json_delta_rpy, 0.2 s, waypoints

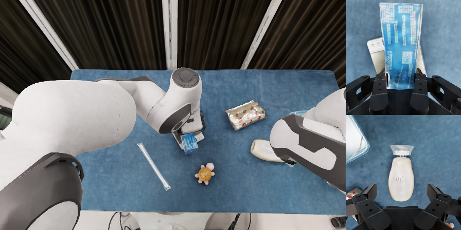R 372 -400 130, 0 1 -100, -93 36 0, 85. L 476 -71 52, -3 -2 -100, -23 97 -1, 35. Camera 179 -34 851, 40 1 -92, -2 -100 -2

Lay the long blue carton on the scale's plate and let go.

{"right": {"position": {"x": -0.5, "y": 0.8, "z": 0.8}, "rotation": {"roll": -0.4, "pitch": 0.1, "yaw": 0.0}}, "left": {"position": {"x": 5.8, "y": -1.2, "z": -4.2}, "rotation": {"roll": 1.0, "pitch": -1.5, "yaw": 0.4}, "grip": 0.00}}
